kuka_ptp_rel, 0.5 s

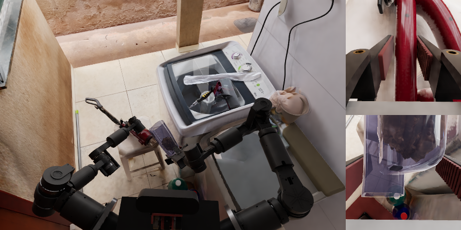R joints 0 75 11 -115 47 89 84, 354 5 -62, 54 32 -78, 63 -77 11, 83. L joints 32 96 -73 -22 0 65 -92, 664 366 -382, 31 26 -91, 76 -65 7, 30. Camera -136 -19 1014, 57 3 -82, 5 -100 0

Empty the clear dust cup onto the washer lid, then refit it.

R: PTP_REL {A1 15.22, A2 1.88, A3 9.11, A4 5.22, A5 18.31, A6 15.23, A7 6.56}
R: GRIP(41.7)
L: GRIP(0.0)
